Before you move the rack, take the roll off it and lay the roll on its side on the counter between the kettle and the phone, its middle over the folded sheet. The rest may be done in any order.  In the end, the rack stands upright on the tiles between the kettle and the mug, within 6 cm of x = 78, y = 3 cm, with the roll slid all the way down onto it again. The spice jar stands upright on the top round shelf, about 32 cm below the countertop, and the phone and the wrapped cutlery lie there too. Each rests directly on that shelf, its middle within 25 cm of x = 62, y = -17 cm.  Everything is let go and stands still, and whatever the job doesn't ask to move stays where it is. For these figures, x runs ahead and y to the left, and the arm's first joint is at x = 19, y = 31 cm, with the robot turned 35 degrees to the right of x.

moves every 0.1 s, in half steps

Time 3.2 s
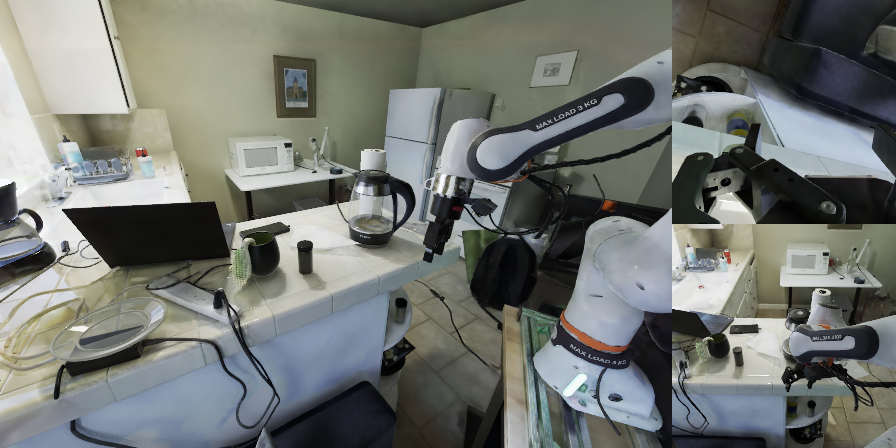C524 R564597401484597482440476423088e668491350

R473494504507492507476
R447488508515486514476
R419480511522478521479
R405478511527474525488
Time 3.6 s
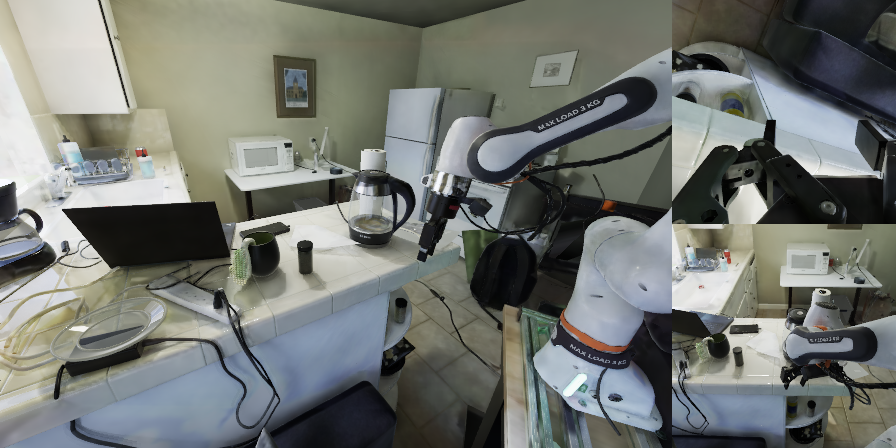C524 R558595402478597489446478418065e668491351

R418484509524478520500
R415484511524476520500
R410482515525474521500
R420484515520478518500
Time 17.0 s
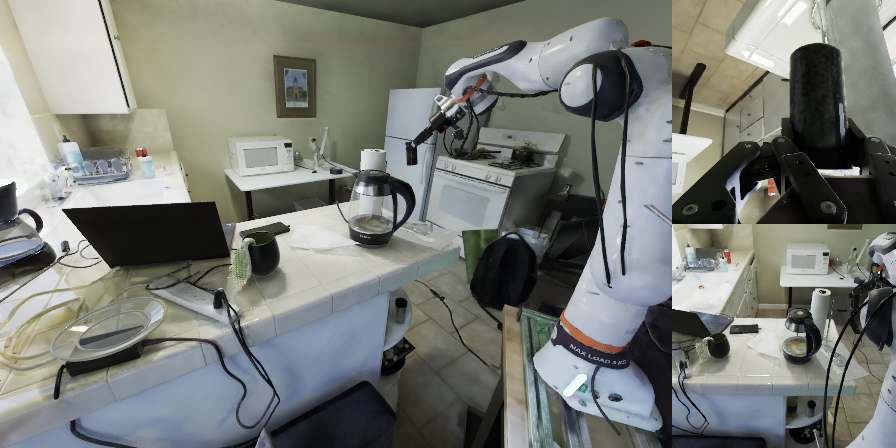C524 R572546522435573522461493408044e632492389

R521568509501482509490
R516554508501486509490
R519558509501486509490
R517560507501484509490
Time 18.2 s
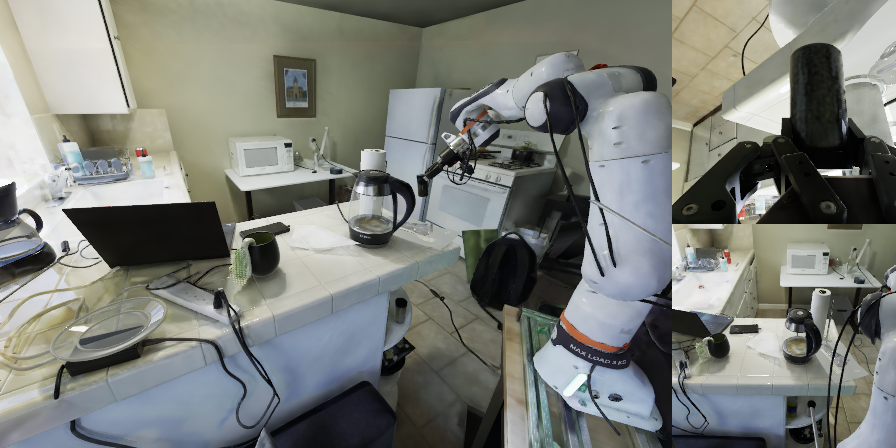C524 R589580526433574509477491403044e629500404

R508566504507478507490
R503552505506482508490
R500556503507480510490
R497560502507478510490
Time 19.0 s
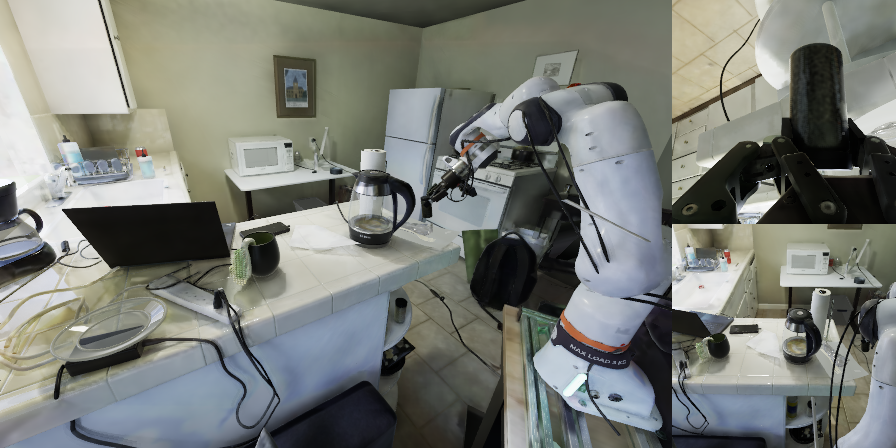C524 R595603523433574498494492400044e627507414

R483568493508474514490
R480554497506478513490
R478558493508478514490
R473558490506476515490
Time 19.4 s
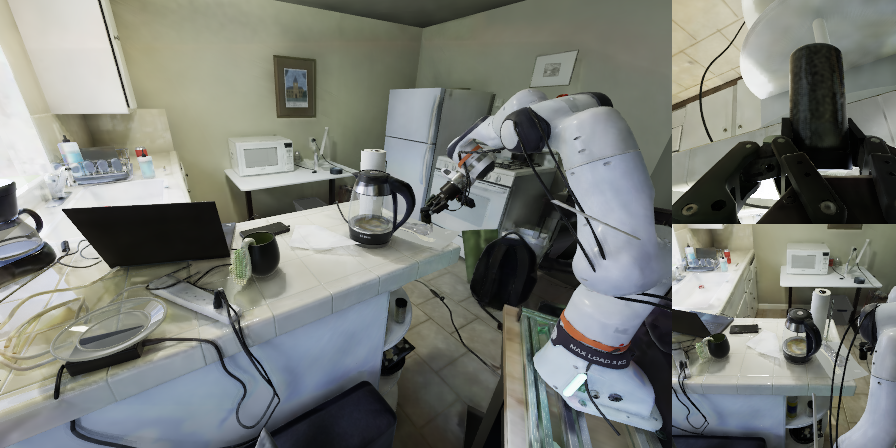C524 R596615520432573492504492400044e627512419

R469564488507474517490
R473552492506478515490
R469554490506478518490
R464556487506476518490
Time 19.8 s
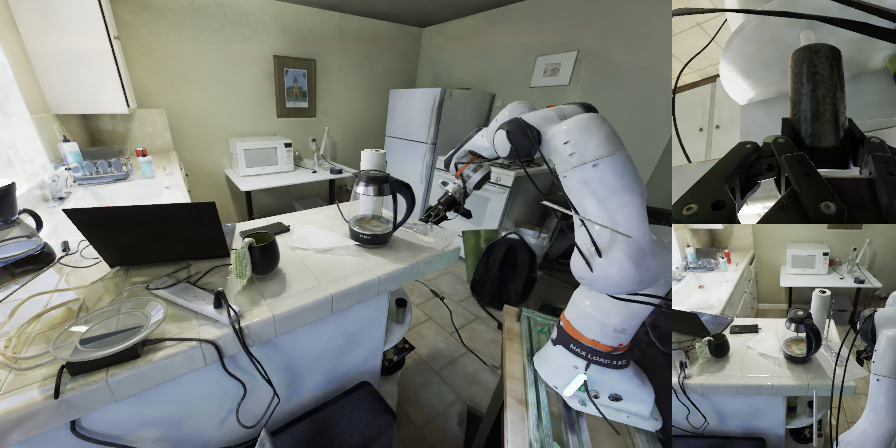C524 R594627516431571484515493401044e627518423

R461564483505474521490
R465550488506480518490
R462554488506478518490
R461556486504478519490
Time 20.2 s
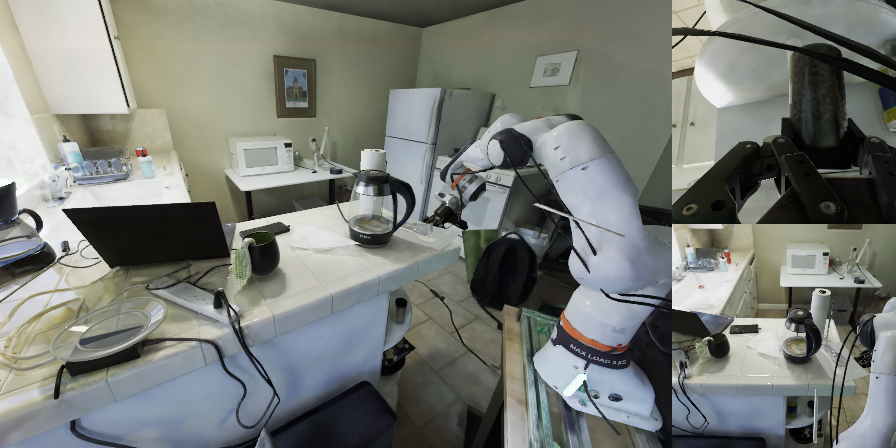C524 R592638511431568477526493404044e626524428

R457562481505474521490
R464550487504478519490
R462554485504480519490
R461556483506478518490
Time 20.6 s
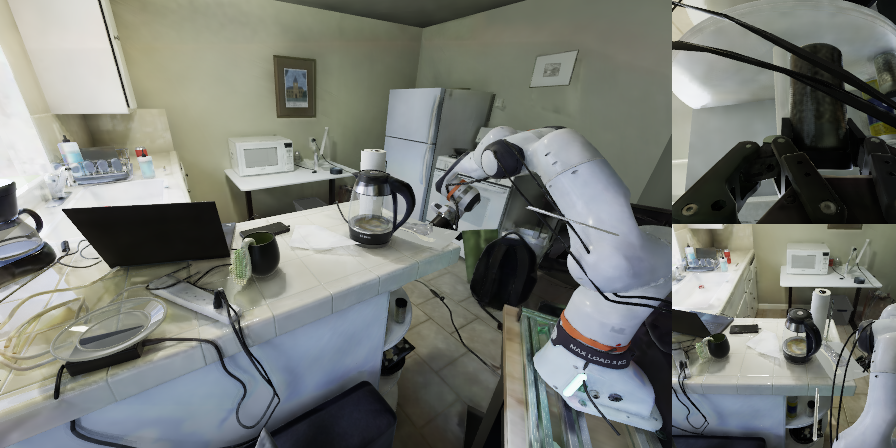C524 R589648507430565469535494407044e626532432

R456562480506476518490
R460548484504480517490
R456550482503482515490
R451552479503484515490
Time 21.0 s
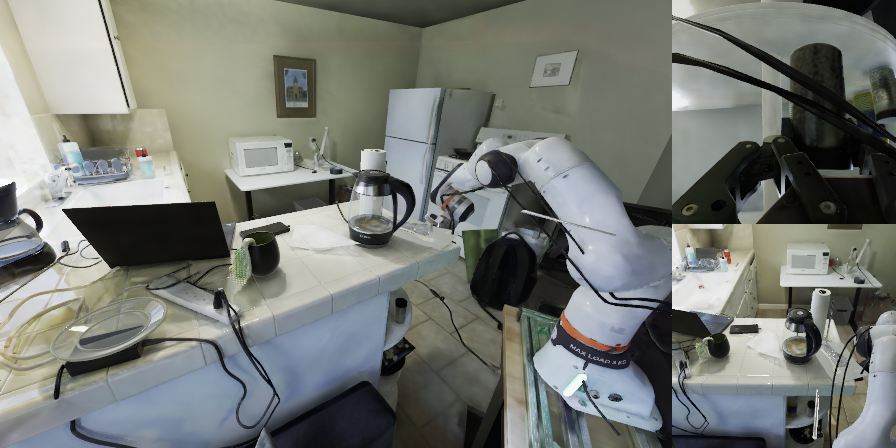C524 R585659502431562464543495410044e625539435

R453544482502486513490
R443546479504488512490
R439548480505492511490e491536509
R440542484506494508490e492528506
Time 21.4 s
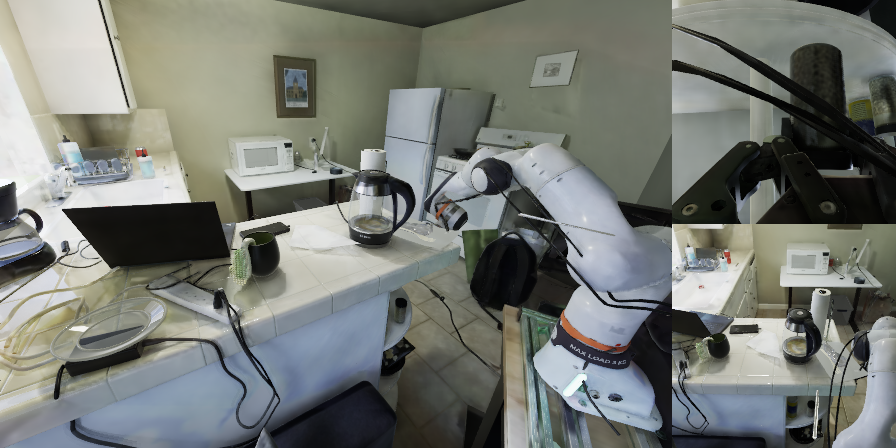C524 R578667497431560460547495412044e623544437

R442540487506496508490
R449534490507498507490
R457530494506498505490
R462526495506498505490
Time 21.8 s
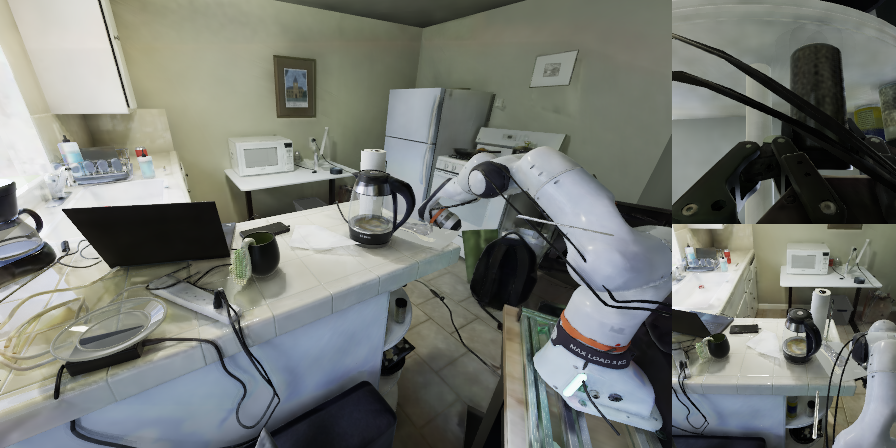C524 R572673494431559459548495412044e622547437

R468516500506498505490
R471514504506498505490
R472514505509500506490
R471514504509500506490
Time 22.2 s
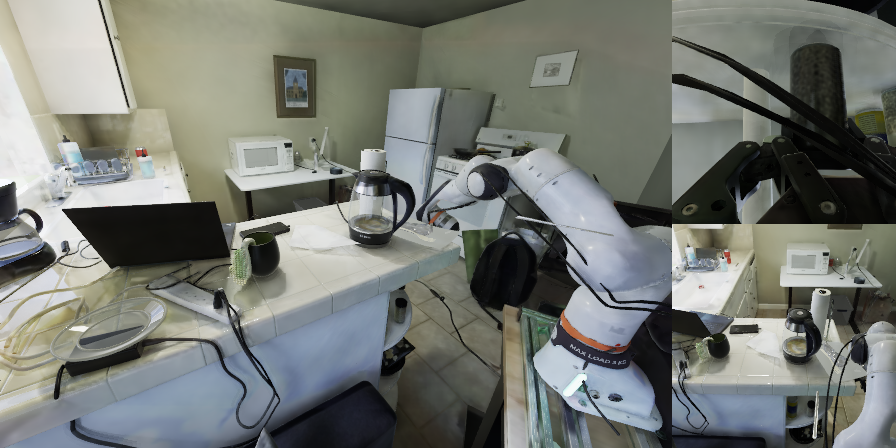C524 R571675493431559459548495413044e622549438

R468514503506500505490
R468514503506500505490e497512502
R468514503506500505490e498512501
R472510505506500505490
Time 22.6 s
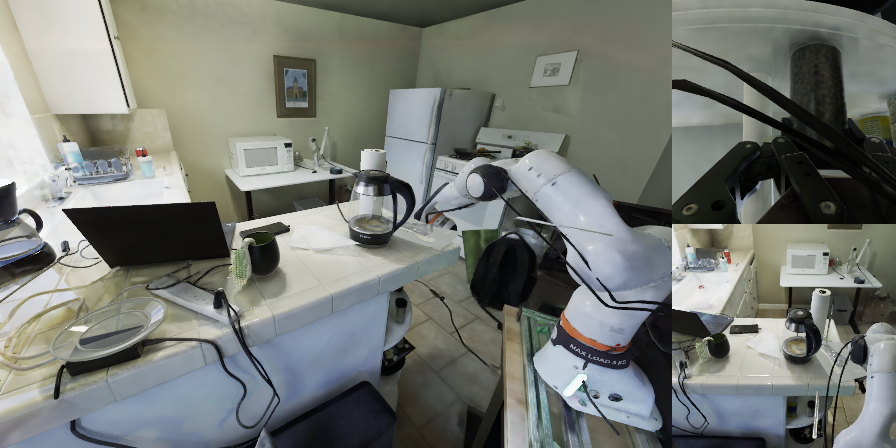C524 R568678492431559459548496412044e621550438

R479506505506500505490
R486502508506500505490
R489500508506498505490
R489500508506498505490
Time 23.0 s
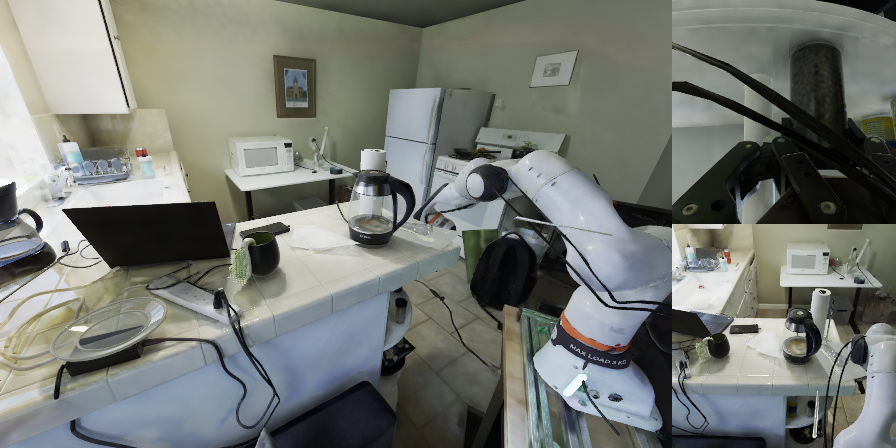C524 R568678492430559459548497412044e622550438

R487500506506498505490
R487500506505500504490
R491500504
R493500505
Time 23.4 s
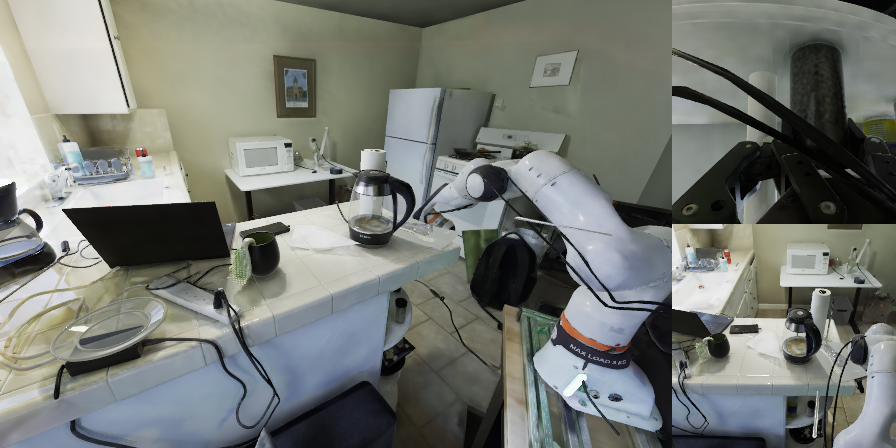C524 R567678493430559460549499413044e621551438

R495498503
R497498502
hold
hold
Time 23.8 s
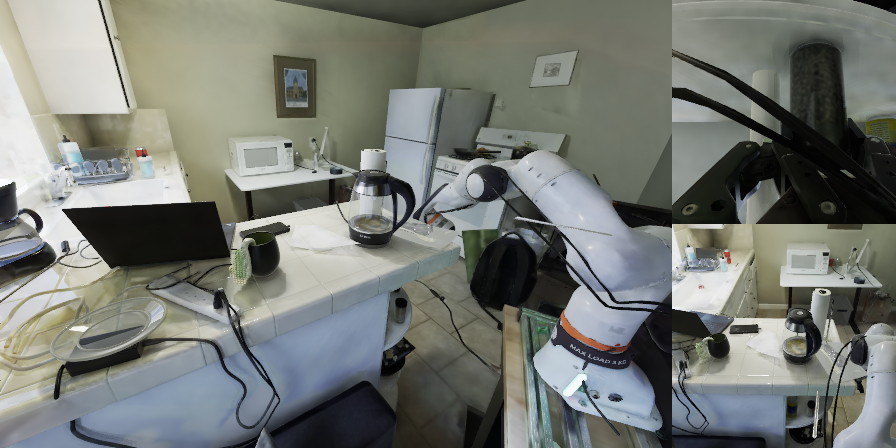C524 R566678493429559461548500412044e621551438

hold
hold
R502500499500498500523
R502500499500498500523
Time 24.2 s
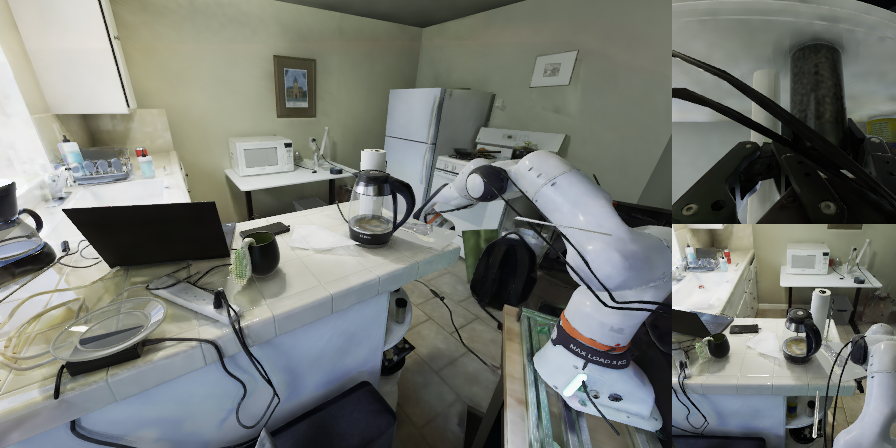C524 R566678493429559461548500412047e621551438

R502500499500498500523
R502500499499500498516
R503500498499500498507
hold
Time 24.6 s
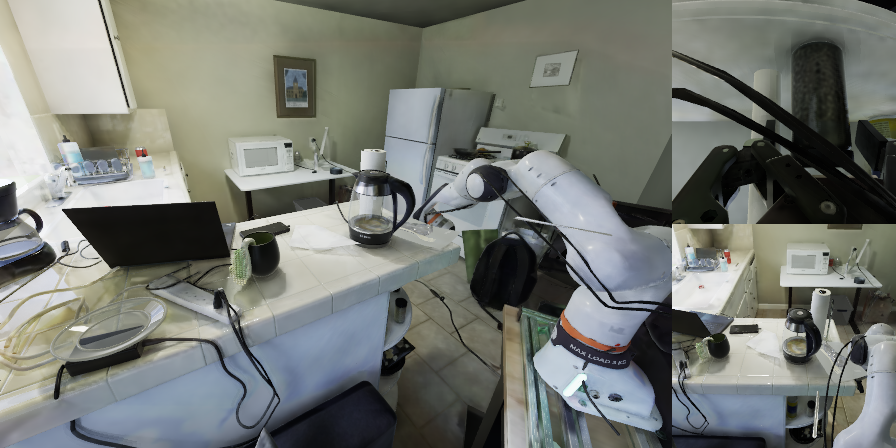C524 R566678493429559461548500412066e622551438

hold
R527496510499500498506
R551490523499500498506
R570476534497498500505
R579462539
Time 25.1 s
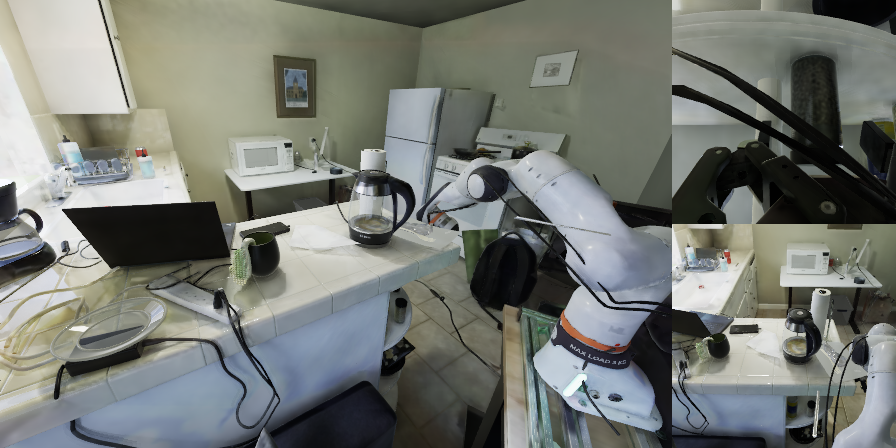C524 R572677497429560462547500412073e623551438

R572462532
R577442539494500499500
R582424543492504496500
R575396550488514486500e543442492
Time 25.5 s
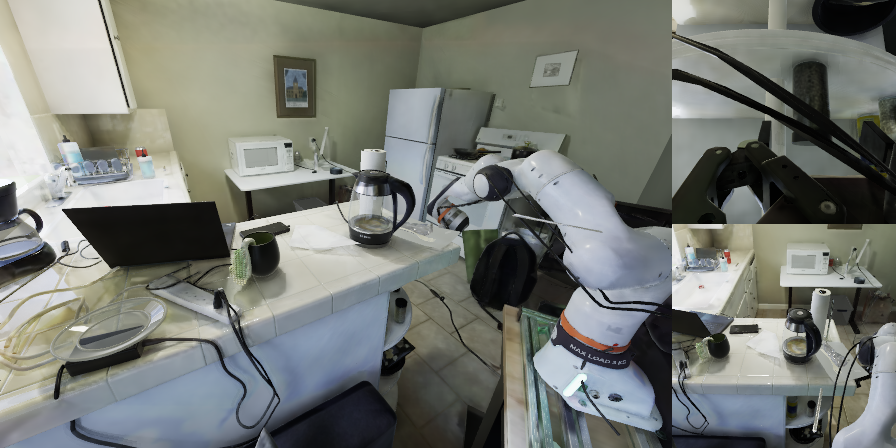C524 R584670505428560464545500411073e629549439

R564374555483524480500e533418481
R545362549480534475500
R530362542479538473500
R520372528475540471500
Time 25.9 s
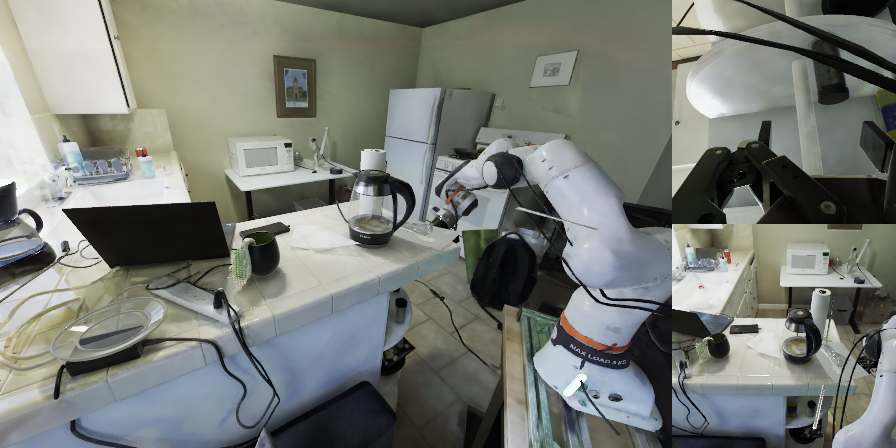C524 R590651517429564472529490405073e632540437

R517384517473540472500
R516398508472542474500
R515408504469544478500
R517418496467546481500
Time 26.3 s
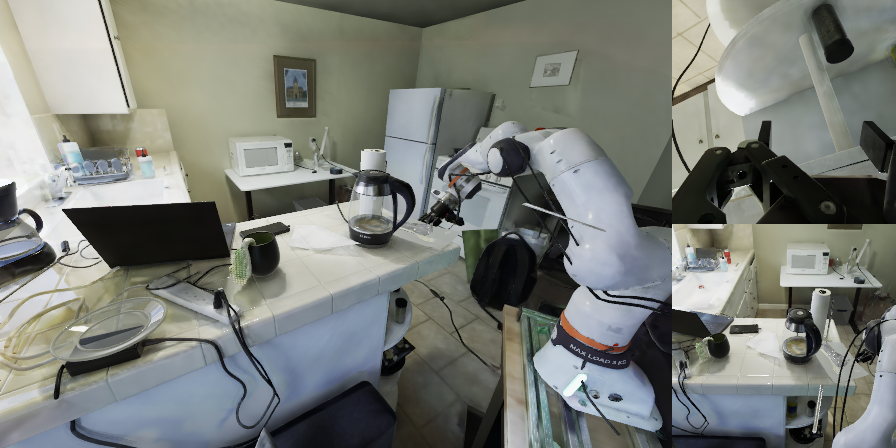C524 R591635522430568478507475403073e631530432

R516426491466546487500
R511434485465548493500
R506438481464548498500
R502442474463548504500
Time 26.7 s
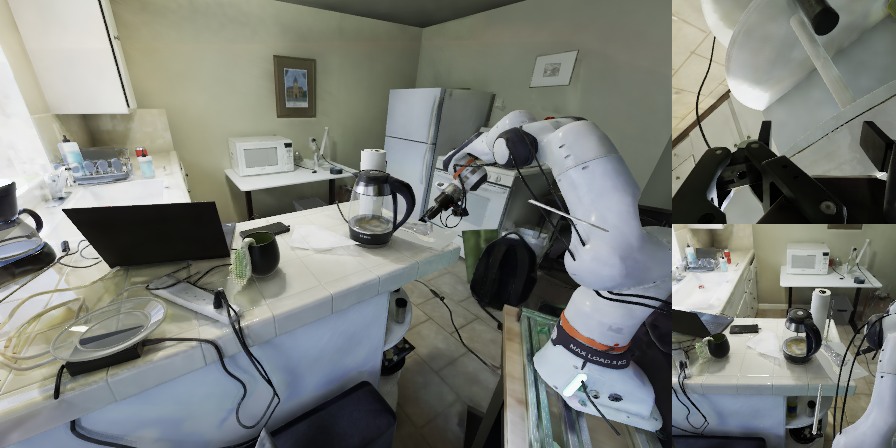C524 R593625522428567482485460410073e632523429

R498446470463548507500
R496448466464548508500
R496450463463548509500
R495450462464548511500
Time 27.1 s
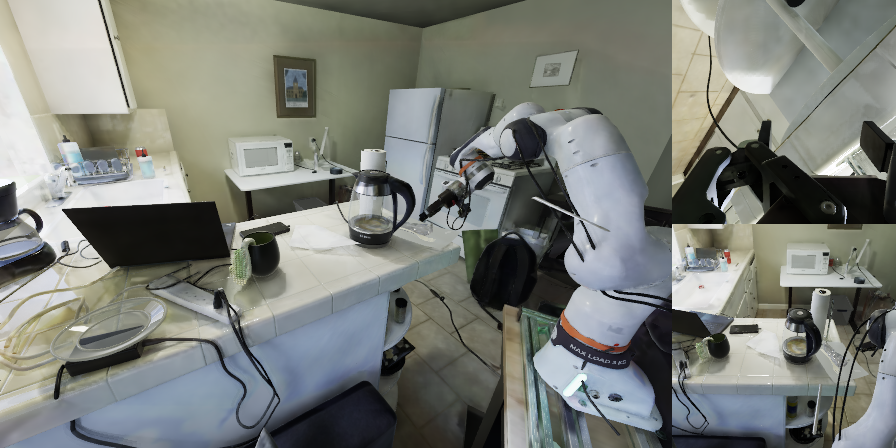C524 R592618520421560488469444423073e633518425

R496450463465548510500
R496450463465548510500
R495450465464548508500
R493450463464548508500
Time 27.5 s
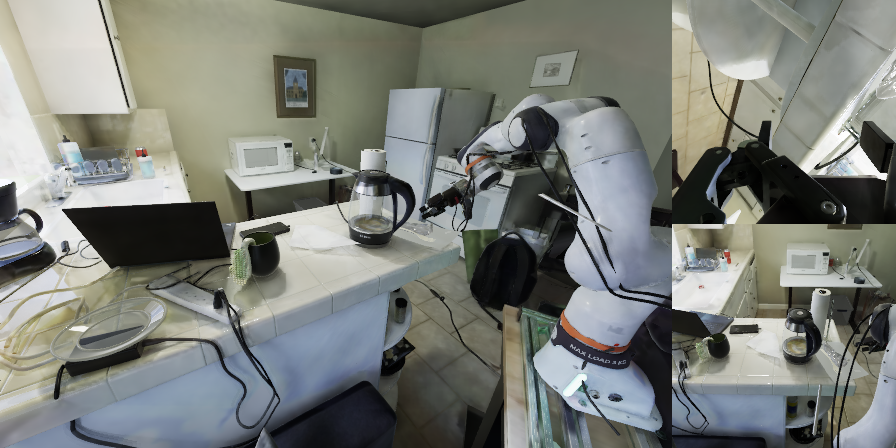C524 R592612518416554496458430442073e634512420

R495452462464546508500
R495452462464546511500
R497452461464548511500
R497452461464548511500
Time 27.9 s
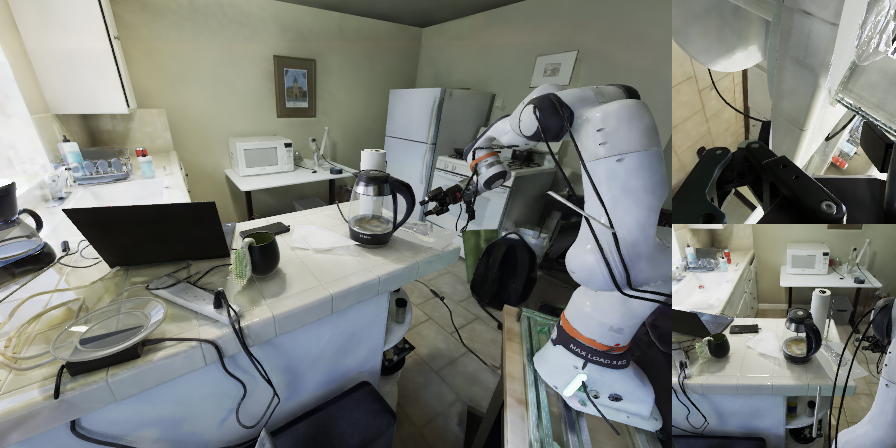C524 R591605516413549507452420464073e635505413

R497452461463548509500
R496452459463546509500
R496452459464546511500
R496452459464546511500
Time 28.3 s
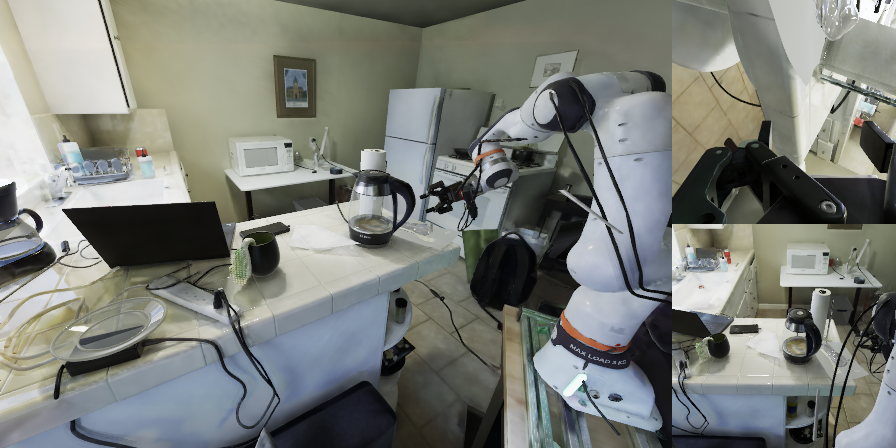C524 R590599514413546518452413489073e636499405

R497454458464548511500
R497454458462548512500
R496452456462546512500
R496452456462546512500
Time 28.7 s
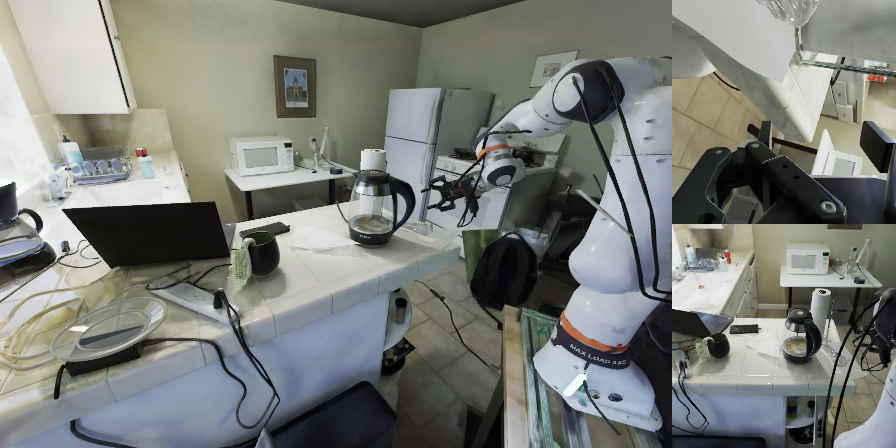C524 R590592512416545530458411514073e638494395

R496454456462546512500
R494454457464546511500
R494456457465544513500
R495458455463544514500
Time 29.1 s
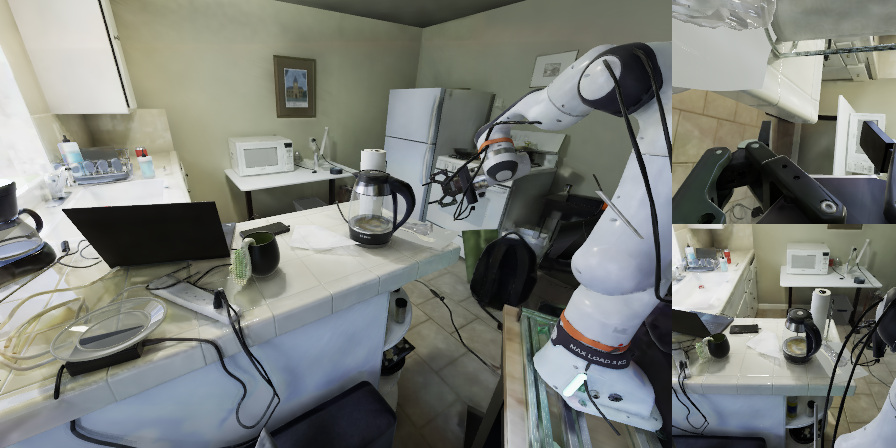C524 R589585509421546541469413537073e640490385

R496462453463544514500
R498468452462542515500
R499472450461542518500
R499480447459540519500
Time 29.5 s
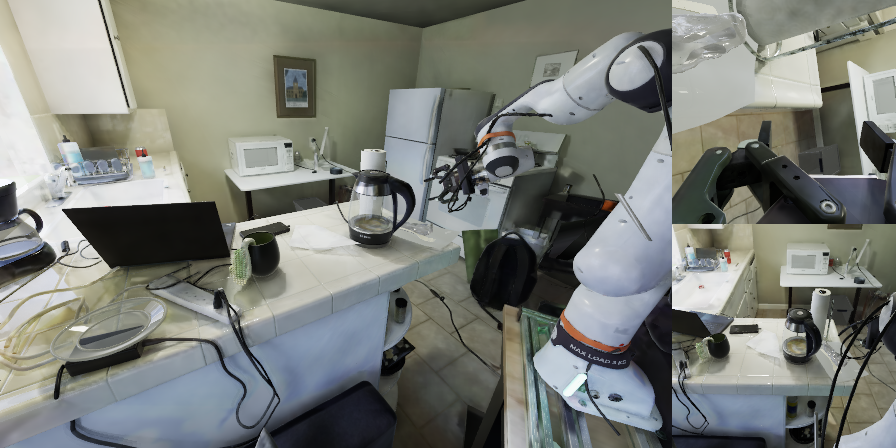C524 R589581505426548548485420558073e642488376

R500488444461538521500
R500496441459536522500
R499502440460536523500
R501510436460534526500
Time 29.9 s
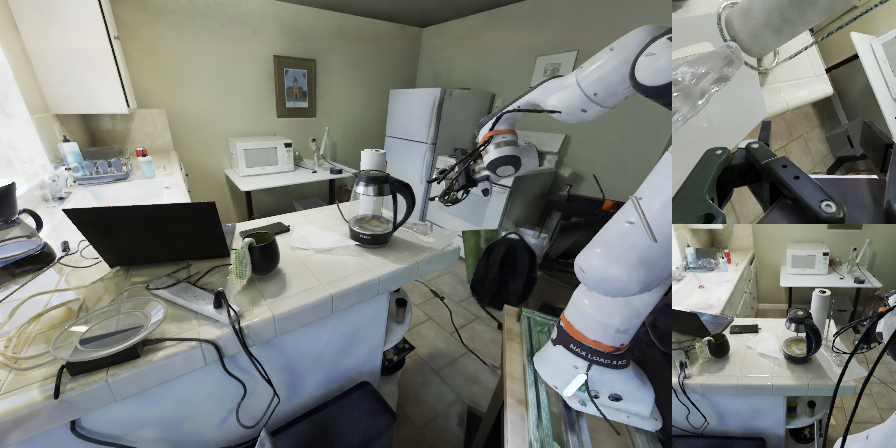C524 R589580500430549552506432573073e645487370

R500516434460532526500
R503524432459530529500
R502528430459528529500
R504530429459526532500
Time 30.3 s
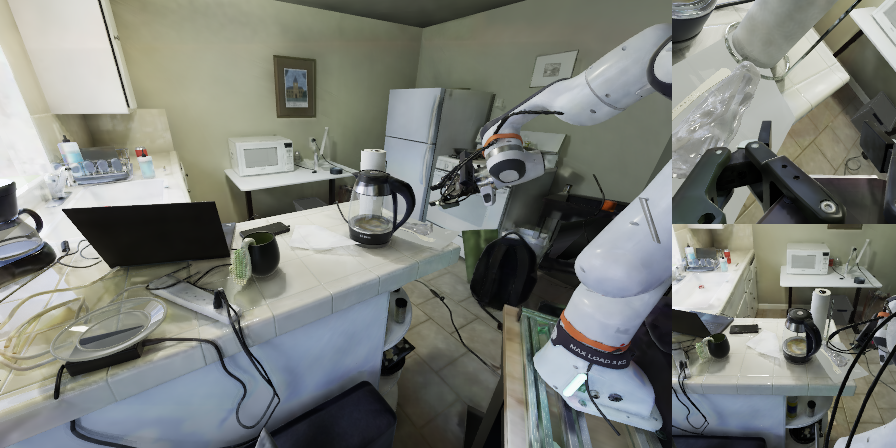C524 R589584492430549552526449582073e647486366

R501532428459526532500
R500530427460526533500
R498528428460524533500
R497516443471518525500
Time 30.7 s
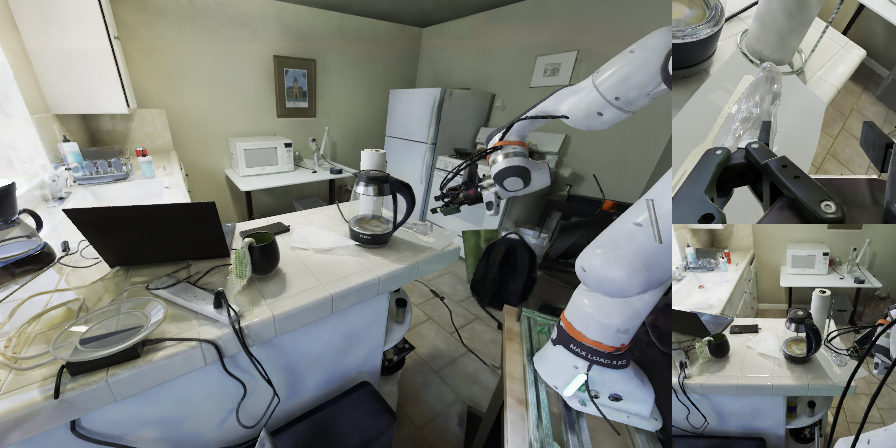C524 R590589484430549552543470585073e648486363

R496512449476514525500
R495510452477514523500
R496510453477514523500
R496510459479510519500
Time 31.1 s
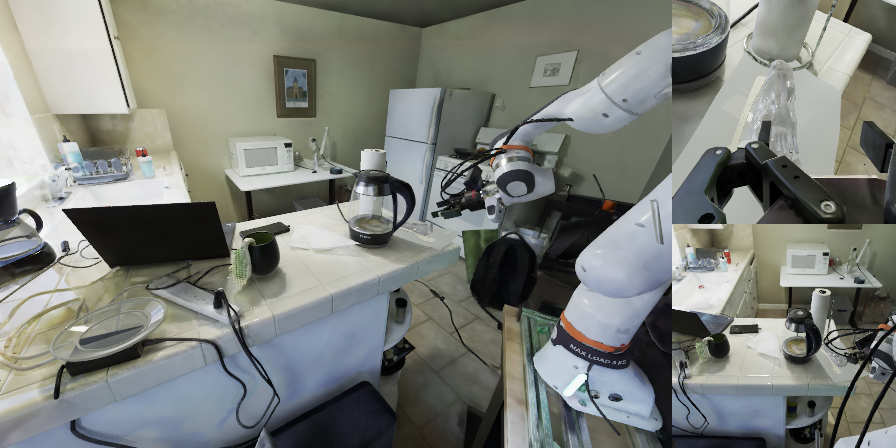C524 R590592480430548552551483584073e649486360

R495506462483508517500
R496504466484508516500
R494504467484508516500
R494506467486508518500
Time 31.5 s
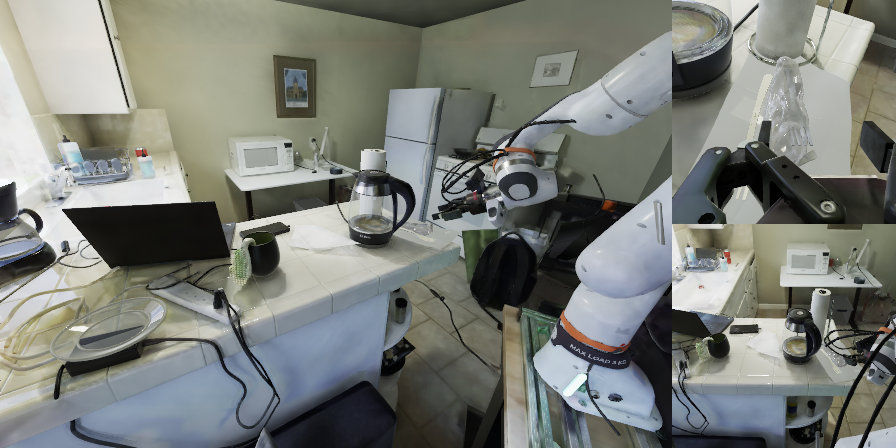C524 R590593477429548552555492583073e650486359

R494506467486508518500
R495504472489506513500
R495500476491502509500
R493496480495500506500
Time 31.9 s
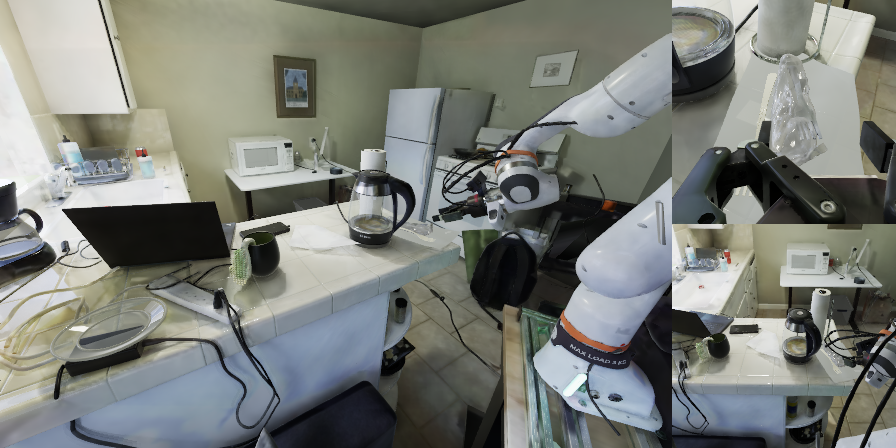C524 R590594475429547552558497581073e651486359

R494494482495500506500
R496496483496500505500
R496498483496500505500
R497498485
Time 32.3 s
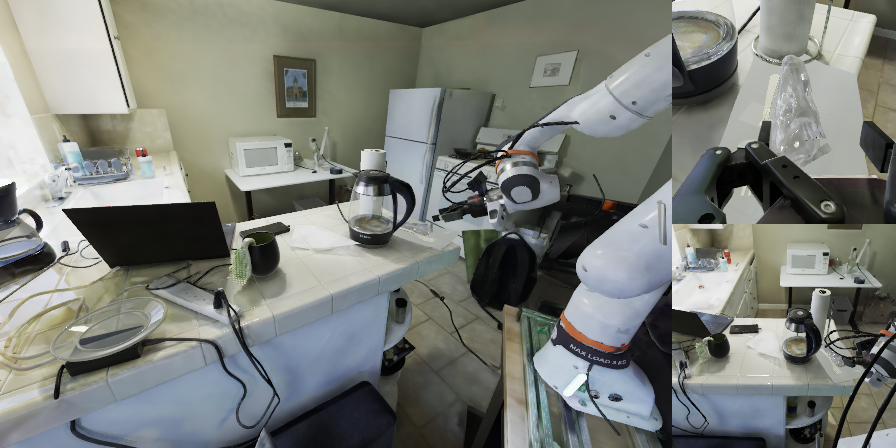C524 R590594474428546552558499581073e651487358

R497498490
R498498494
hold
hold
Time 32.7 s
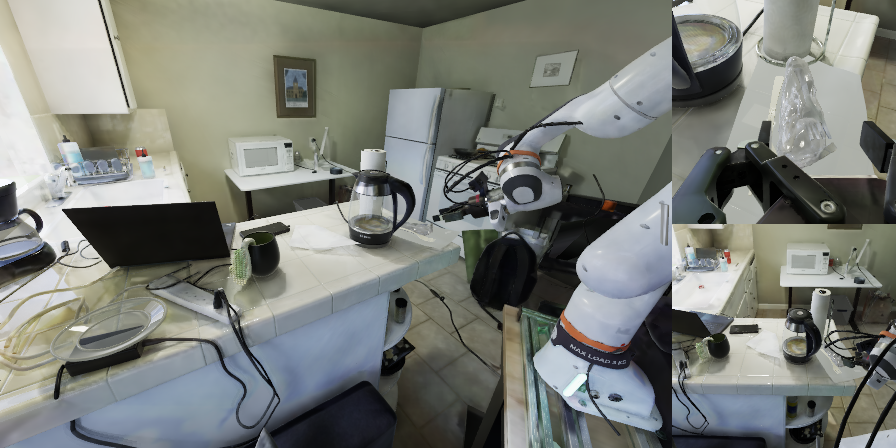C524 R589594473428546552558500581073e652487357

hold
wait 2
R486524512
R472542520
R473544521
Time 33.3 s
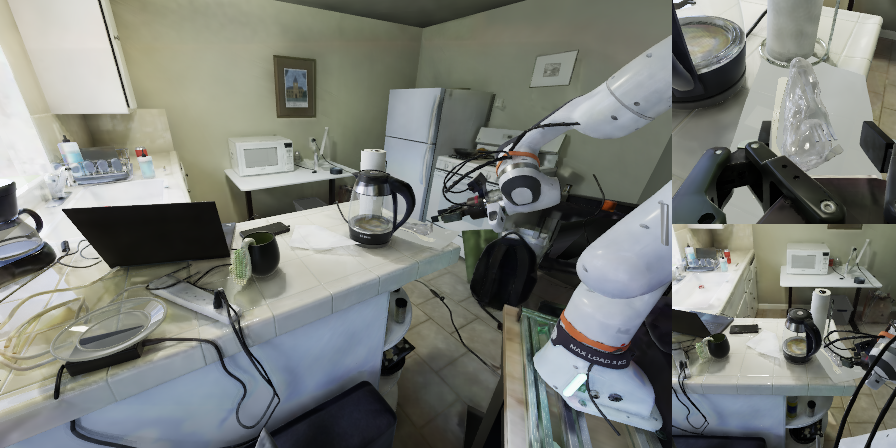C524 R588595472427545551558502581073e651487358

R472552530
R474552536
R473548538
R477544536
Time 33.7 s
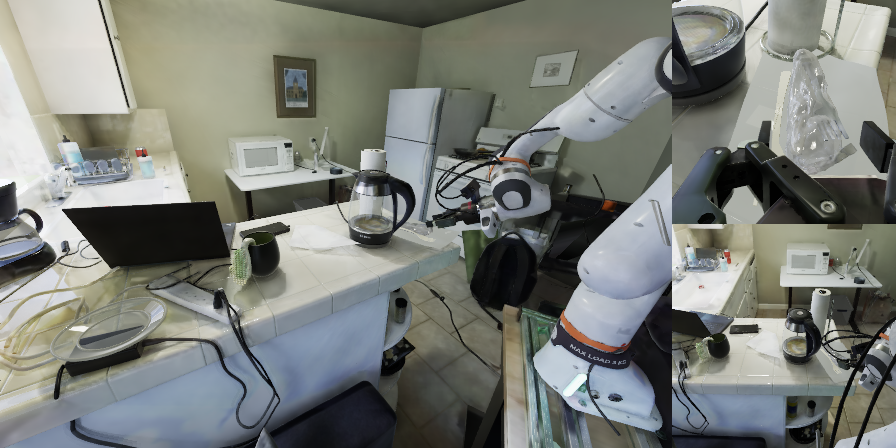C524 R584601474427545551558502582073e647486365

R479540532
R482534530
R482532527
R483528524
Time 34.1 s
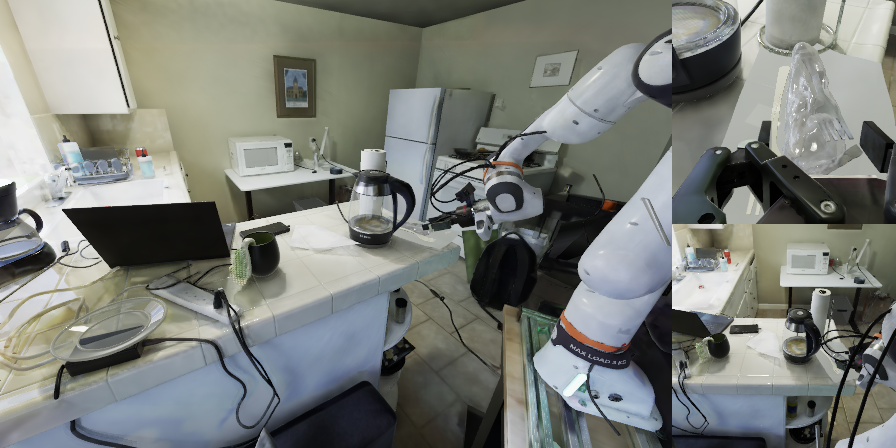C524 R582604476427545551558502582073e644487371

R483528524
R485528523
R488524521
R489520520
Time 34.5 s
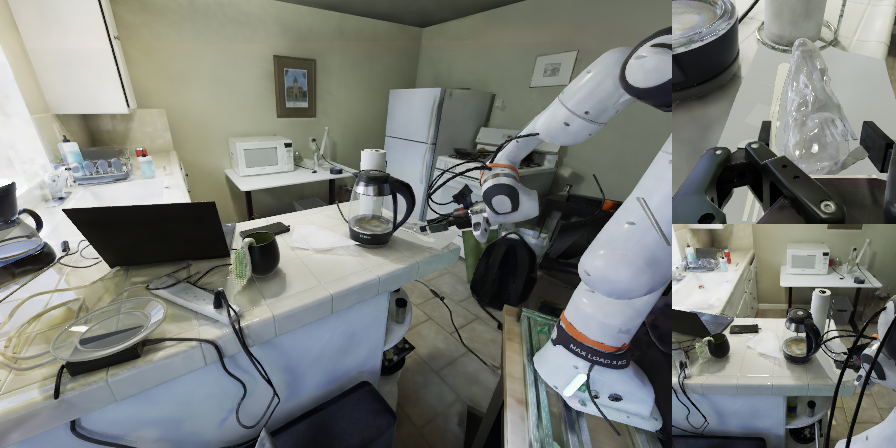C524 R581606477427546551558502582073e642487373

R492514516
R492512516
R492510513
R492510513
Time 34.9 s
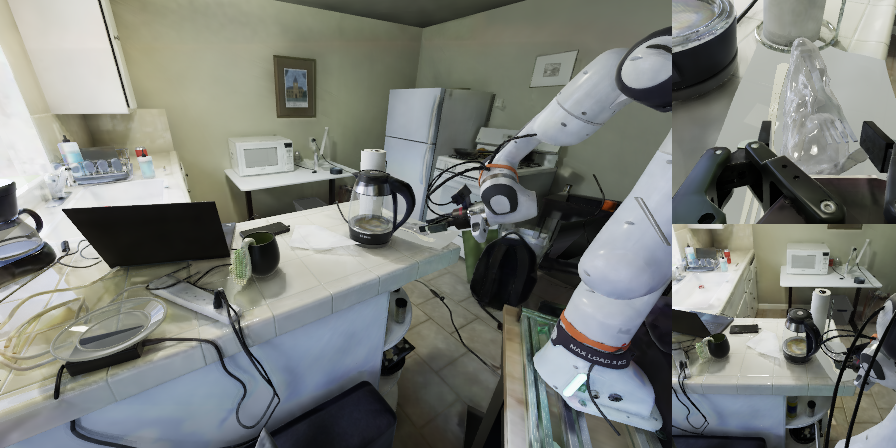C524 R581607478427545551558502581073e641487374

R495510511
R499510508
R502506506
R503502505
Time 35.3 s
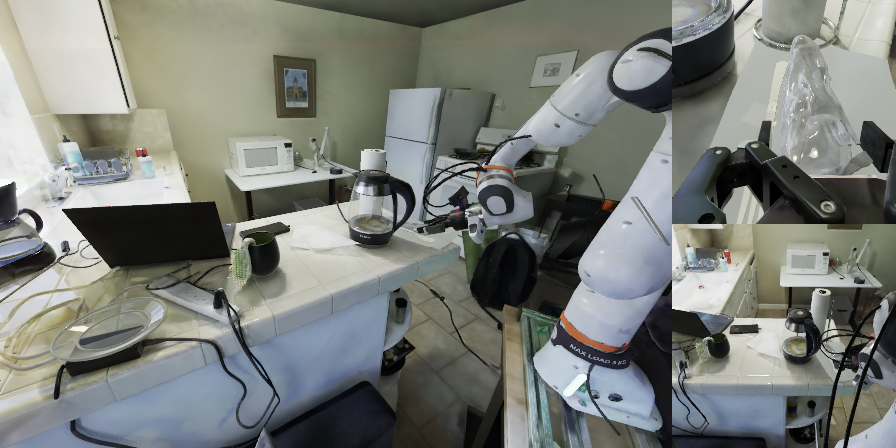C524 R580608479427546551558500582073e640488376

R504498502
R504496499
R504496499
R503496498
